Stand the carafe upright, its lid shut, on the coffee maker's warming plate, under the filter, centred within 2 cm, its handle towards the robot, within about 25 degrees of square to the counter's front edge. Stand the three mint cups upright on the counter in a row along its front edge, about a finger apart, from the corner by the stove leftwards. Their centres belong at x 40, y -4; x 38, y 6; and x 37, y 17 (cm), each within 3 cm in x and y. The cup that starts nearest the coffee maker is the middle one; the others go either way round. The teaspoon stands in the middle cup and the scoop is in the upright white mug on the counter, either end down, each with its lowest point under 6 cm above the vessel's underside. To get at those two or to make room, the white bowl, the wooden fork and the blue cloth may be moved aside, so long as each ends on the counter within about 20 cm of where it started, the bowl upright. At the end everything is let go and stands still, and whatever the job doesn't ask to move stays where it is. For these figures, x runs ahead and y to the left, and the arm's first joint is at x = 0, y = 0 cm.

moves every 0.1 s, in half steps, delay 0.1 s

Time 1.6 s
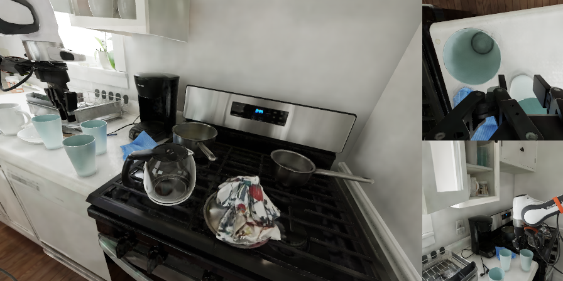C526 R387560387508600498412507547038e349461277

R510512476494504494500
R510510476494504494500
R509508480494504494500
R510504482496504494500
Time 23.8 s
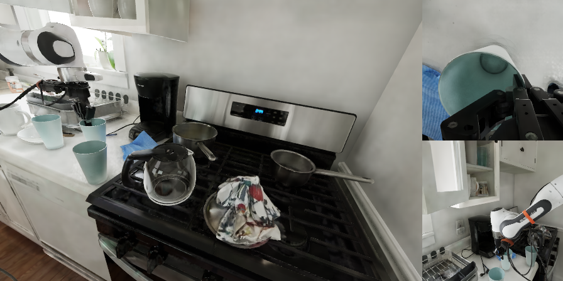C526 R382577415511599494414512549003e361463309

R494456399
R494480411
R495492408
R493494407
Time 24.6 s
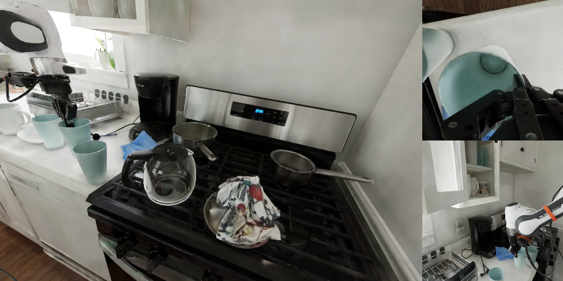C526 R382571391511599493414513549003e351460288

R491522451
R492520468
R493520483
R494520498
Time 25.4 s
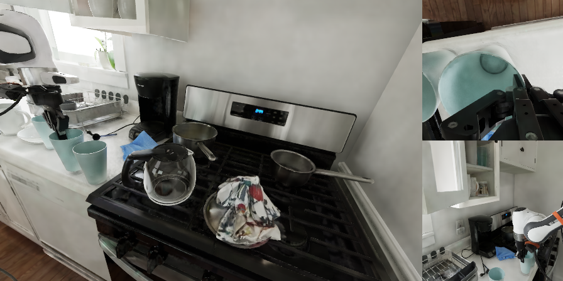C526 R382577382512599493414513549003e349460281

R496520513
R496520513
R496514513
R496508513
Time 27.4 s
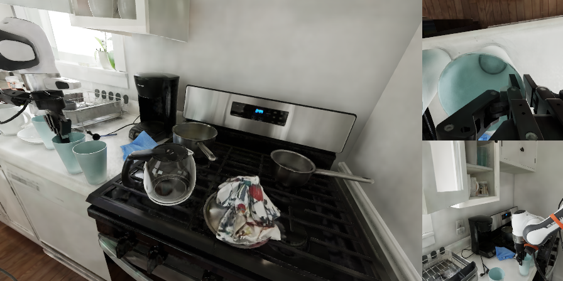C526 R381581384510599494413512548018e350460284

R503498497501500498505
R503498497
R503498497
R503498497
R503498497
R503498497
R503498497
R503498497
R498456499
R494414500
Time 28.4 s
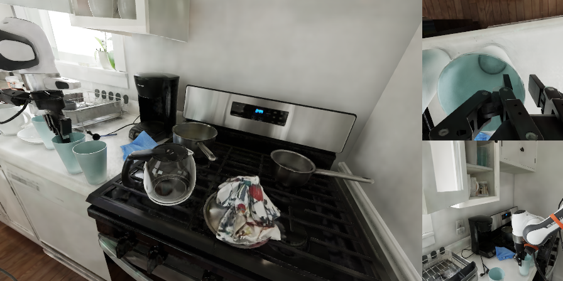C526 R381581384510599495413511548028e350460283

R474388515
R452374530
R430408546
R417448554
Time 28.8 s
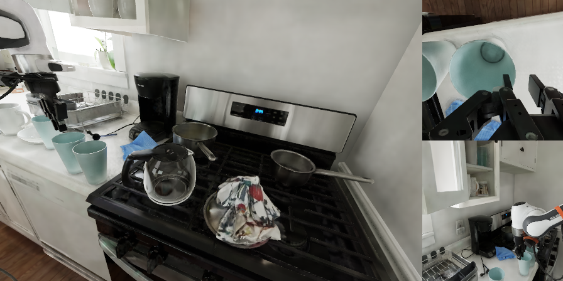C526 R379567386513599496413513547028e347461279

R416482556494504504500
R415502560494506506505
R415508566491506508505
R418508568491508508500
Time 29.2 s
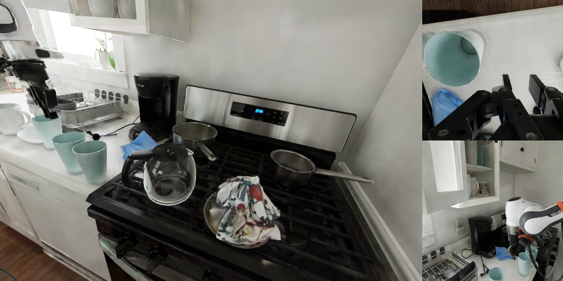C526 R367562393514599498412513546031e347461280

R417506572492508506500
R415506571492506506500
R418504570492506504500
R420504570492506504500
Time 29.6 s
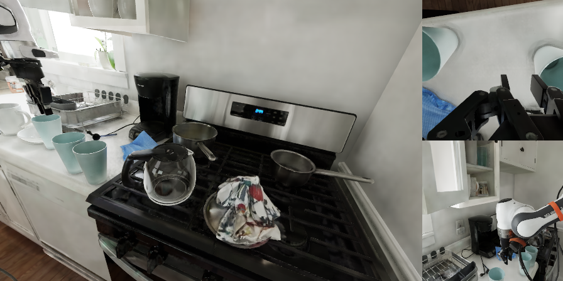C526 R355562402512599497412512546033e349460289

R424504570493506502500
R431504568493506502500
R449504553494506500500
R458506545494506500505
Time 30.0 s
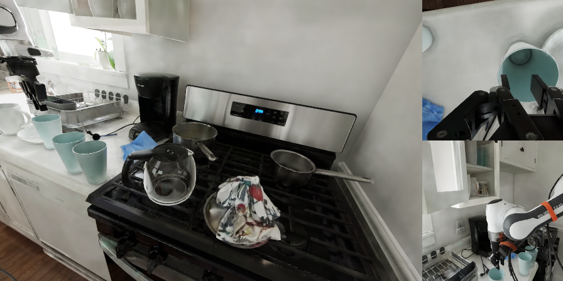C526 R344562410510599498412510547033e351461298

R464504539492504499505
R467504535492504499500
R470502534494504498500
R473504531494506498500
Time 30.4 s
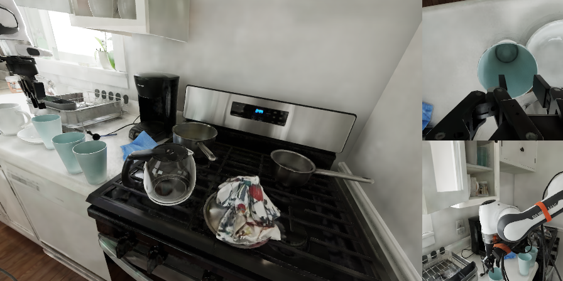C526 R339563415510599497412510546038e353461304

R479504527494506498500
R480504523494506498500
R482504522494506498500
R483504520494504498500
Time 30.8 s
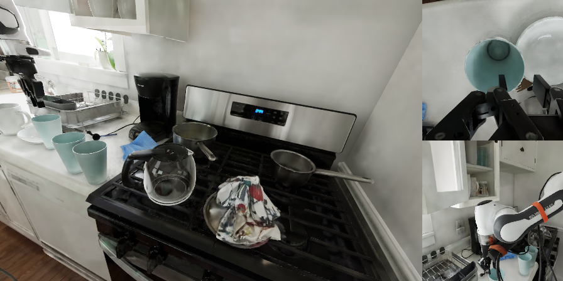C526 R335563418510599497412510547038e353462307

R485504518494504498500
R491504514494504498500
R494504511494506498500
R497504508494506498500
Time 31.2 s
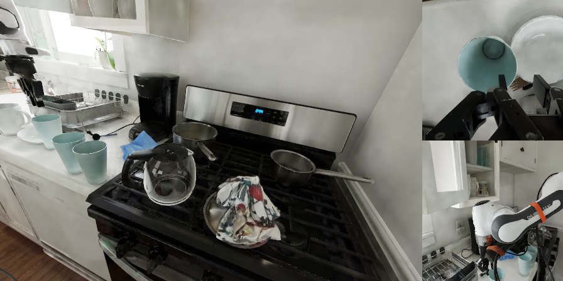C526 R334563420510599497412510546038e354463309

R497504508494506498500
R498504506494504498500
R498504506494504498500
R498504506496504499500
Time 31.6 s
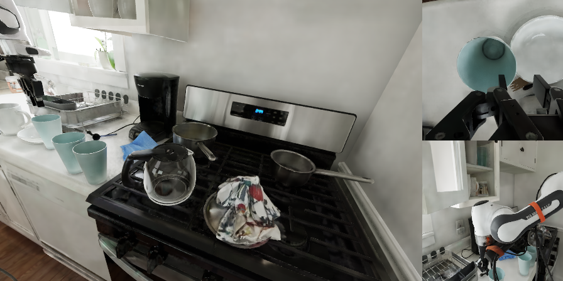C526 R333563420510599496412511547038e354463310

R500504506
R501502504
hold
hold
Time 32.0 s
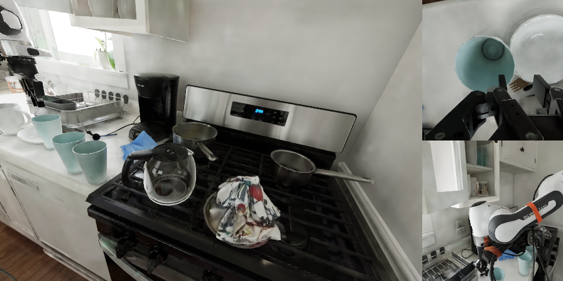C526 R333564421510599494413512548038e355463313

hold
R501498496
R503498497
R503498497
R503498497
R503498497
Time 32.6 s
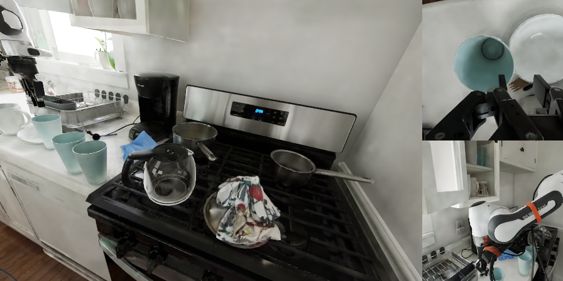C526 R333564421510599494413512548038e355464313

hold
hold
hold
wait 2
R501502496
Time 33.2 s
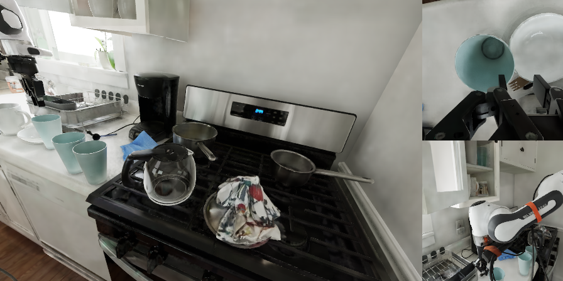C526 R333563421510599495413512548038e355463313

R501504496
R501504496
hold
hold
hold
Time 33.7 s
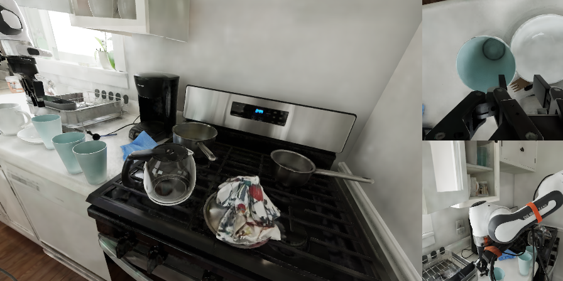C526 R333563420511599494413512548038e355463312

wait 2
R499528497
R498550493
R498560493
R497562495
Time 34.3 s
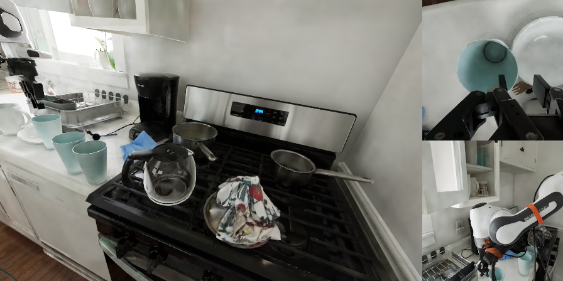C526 R334566419511599494413512548038e355463312

R499558502
R499552508
R498538512
R496534511
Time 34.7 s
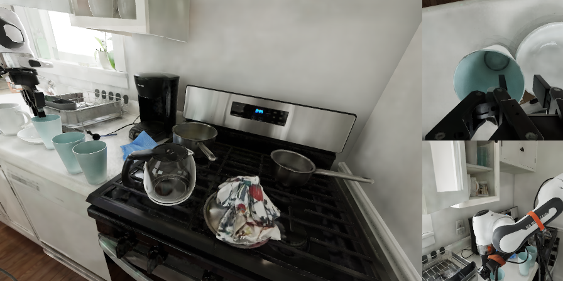C526 R334573417511599493413512547038e355464313

R496530513
R496530513
R496530513
R496530513
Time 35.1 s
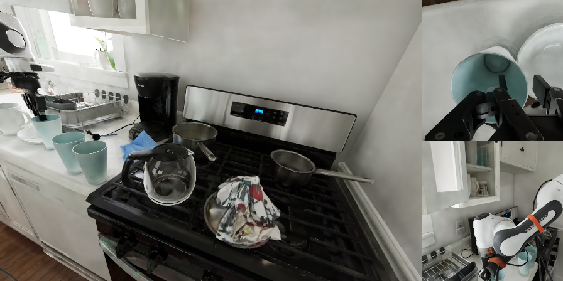C526 R335577417511599493413512547038e355464314

R496530513
R496524513
R495520515502502501488
R493514515502502501488
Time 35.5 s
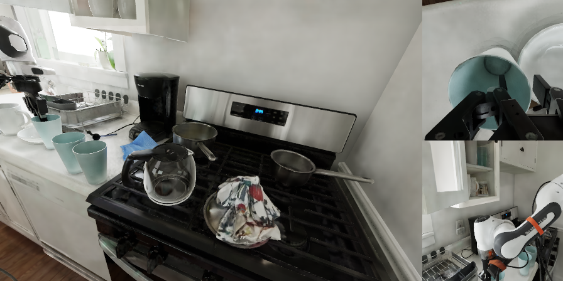C526 R335579416511599493413512547036e355464315

R493512515502502501491
R493510515
R493510515
R493508515
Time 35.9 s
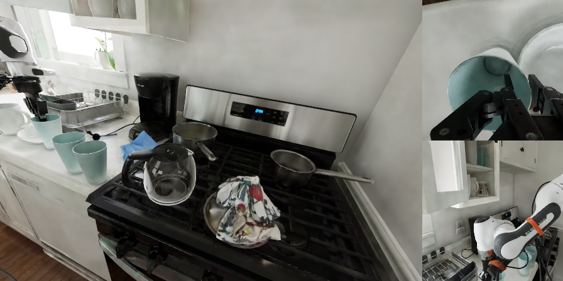C526 R335580417511599494413512547025e356464315

R494506511
R497502509
R497498508
R498496506
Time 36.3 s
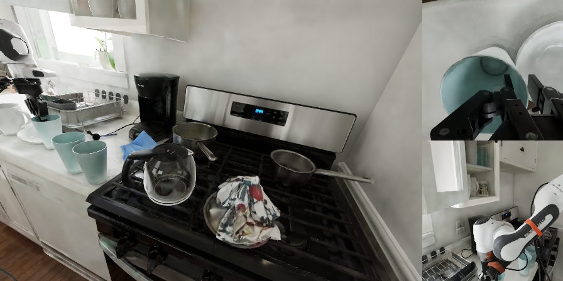C526 R334581418510599494413512548025e356465317

R499496504500500500474
R500498500500500500474
R501498498498500499477
R501500496498500499487
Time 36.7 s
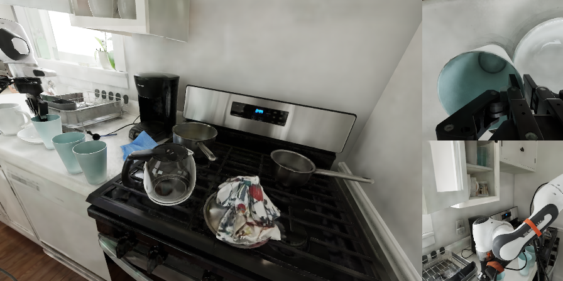C526 R334581419510599495413511548009e356465317

R501500496
R502500494
R502500494
R502500494
R502500494
R501502496
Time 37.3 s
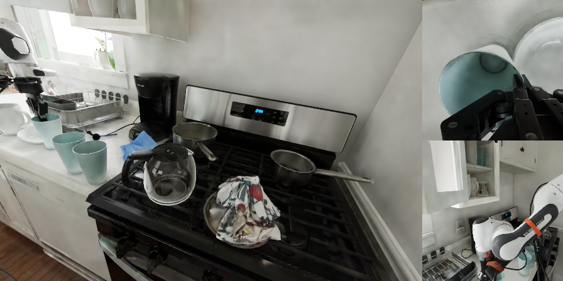C526 R334581419510599494413512548003e356465317

hold
hold
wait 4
R504462495
R508424490
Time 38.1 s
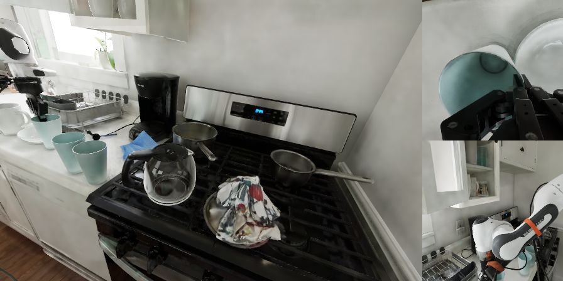C526 R334581418511599494413512548003e356465317

R527420471
R542426449
R552446437
R562468422
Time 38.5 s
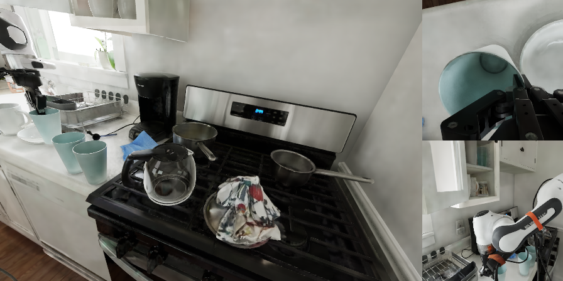C526 R337573416511599492414514549003e355463312

R569482413
R566490415
R566494415506498502497
R565496418508498503497
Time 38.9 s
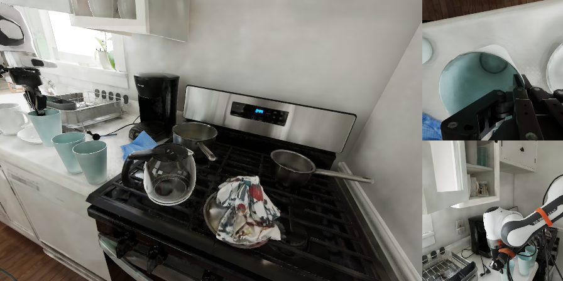C526 R346571406511599490414515548003e353461301

R558498427510498501497
R549512442510498501497
R535522457510496501497
R527530469509496503497
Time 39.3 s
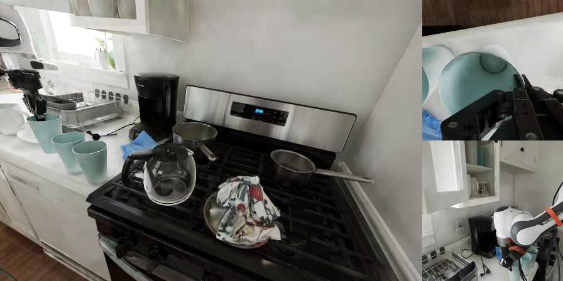C526 R354572396512599490414515549003e351460293

R517532480509498503497
R514528490509498503497
R509522497509498503497
R506520500509498503497
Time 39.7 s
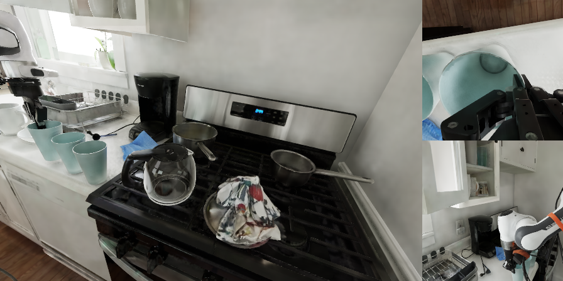C526 R356577393512599490414515548003e350460291

R506518502509498503497
R505520504508498503497
R505520504508498503497
R506516506508498503497
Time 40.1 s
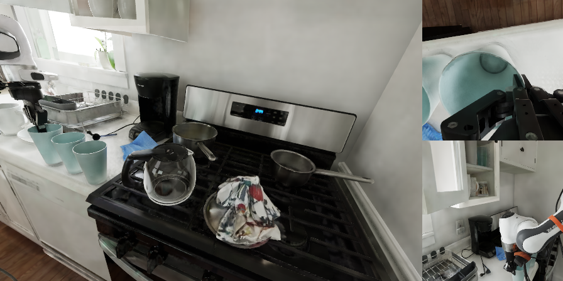C526 R356579392512599491414515548003e350460291

R506510506508498503497
R506506506508498503497
R506502506508498503497
R506502506508498503497
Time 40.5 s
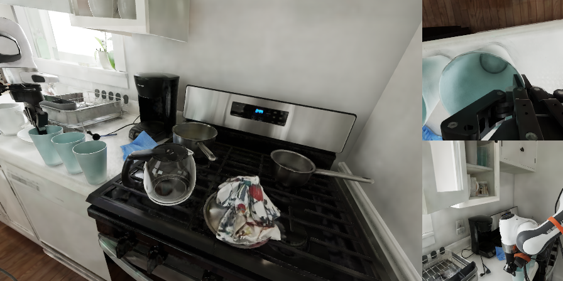C526 R356581392511599491414514548003e351460292

R506502506508498503497
R505502504
hold
R501502496
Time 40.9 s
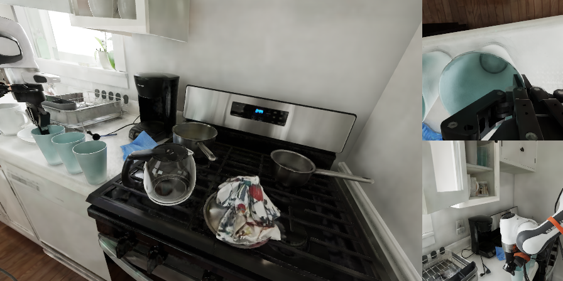C526 R357581394510599494413512548003e351460291

R499502496
R499502496
R499502496
hold
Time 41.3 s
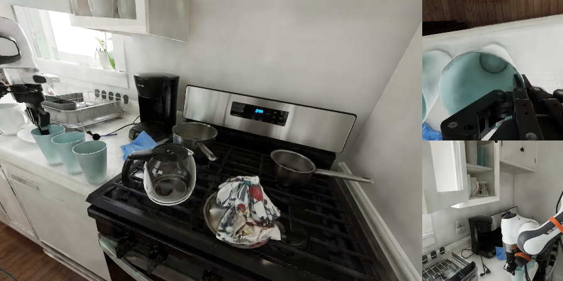C526 R357581393510599495413511548003e350460290

hold
hold
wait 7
R499502497498502499525
R499502497498502499525
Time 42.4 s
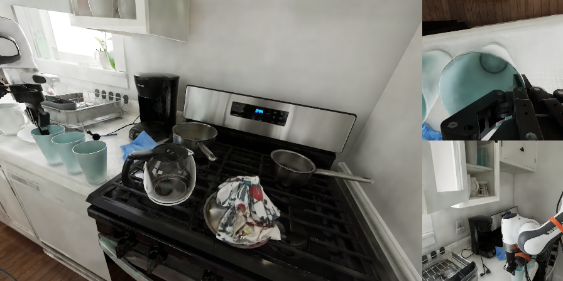C526 R357581393510599495413511548003e350460290

R499502497498502499524
R498496506500500500514
R498490512500500500505
R498490512
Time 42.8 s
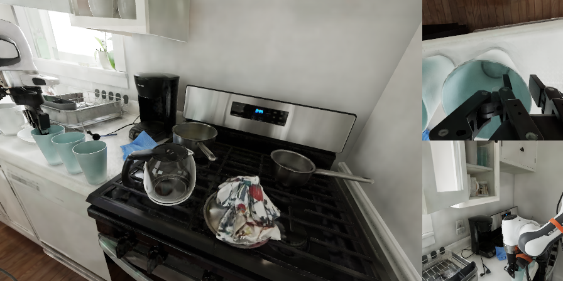C526 R357582391510599494413512548028e350460290

R498490512
R499492510
R500494506
hold
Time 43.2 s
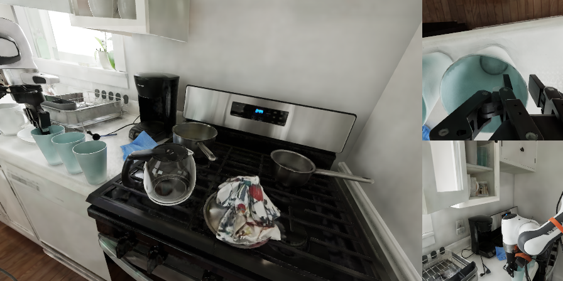C526 R357581393510599494413512548028e350460290

hold
hold
R497456501
R492412504
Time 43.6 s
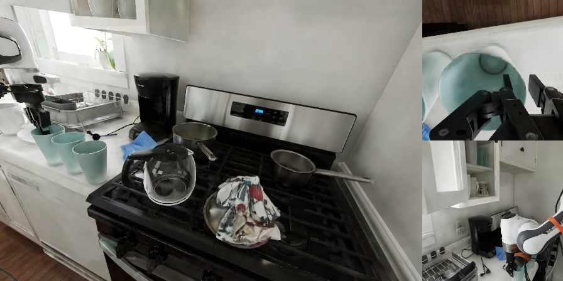C526 R357581393510599493413512548028e350460291

R477386520503496499500
R463380530502490501500
R453414533501474504500
R449450534495460509500
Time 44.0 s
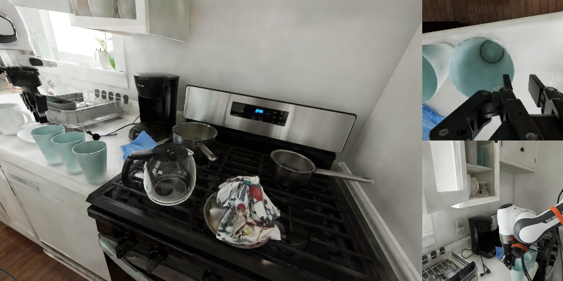C526 R354567397511599493412513546028e349460289

R444482541492452510500
R441500550489448513500
R436506561489446513494
R434506566489444513494
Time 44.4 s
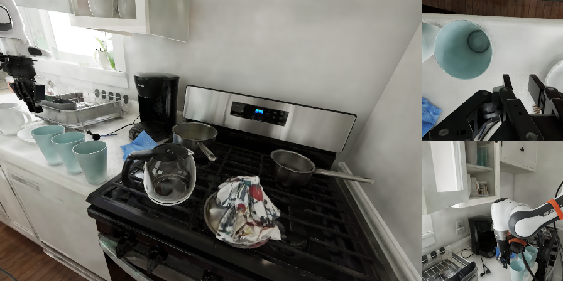C526 R347562402509599493404511526027e350460292

R433504568489444513494
R435504569490444511500
R443504563491442509500
R449508559491442508500
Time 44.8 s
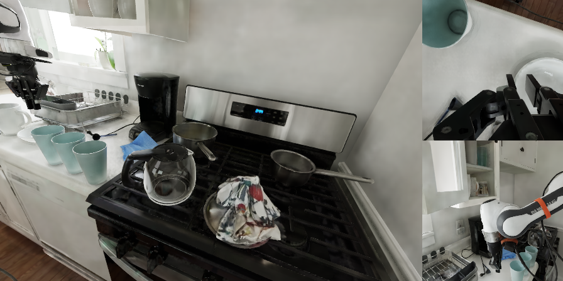C526 R338562411504599490400504500020e353461304

R453518552490442505495
R454528550489442503495
R456550544488442498491
R458566539487444494495
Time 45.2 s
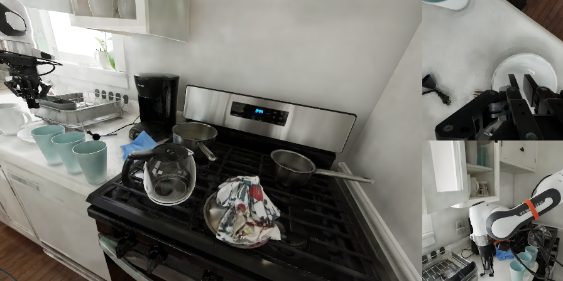C526 R331565417504599486404500473015e355464315

R469554530491458495500
R474556521491462495495
R480548516492462493495
R483544513494462494495
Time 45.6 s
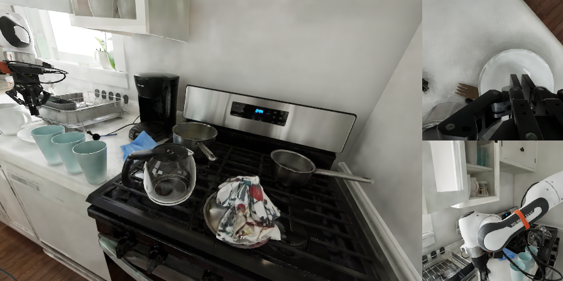C526 R326574420509598481411499455008e356469325

R485532512496472494500
R486528510497474495495
R491522509497476495495
R491520508497478495500
